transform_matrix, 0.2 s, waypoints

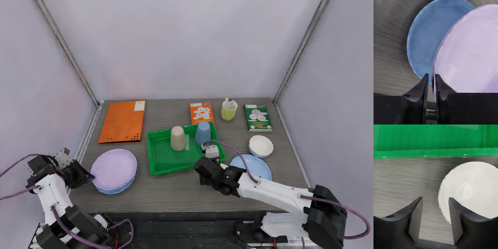R 212 -101 102, 66 14 -73, 18 -98 -2, 38. L 197 401 118, 59 -8 -80, 45 -79 42, 6. Camera -126 -23 882, 62 1 -78, 0 -100 -2
right matrix: 0.725 0.181 0.665 0.212 0.117 -0.983 0.140 -0.101 0.679 -0.024 -0.734 0.102; gripper: 0.038
left matrix: 0.666 0.454 0.592 0.197 0.611 -0.787 -0.084 0.401 0.428 0.418 -0.801 0.118; gripper: 0.006

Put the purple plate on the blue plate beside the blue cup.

right matrix: 0.724 0.180 0.666 0.212 0.117 -0.983 0.139 -0.101 0.680 -0.023 -0.733 0.102; gripper: 0.037
left matrix: 0.594 0.489 0.639 0.196 0.669 -0.741 -0.056 0.408 0.446 0.461 -0.767 0.107; gripper: 0.000
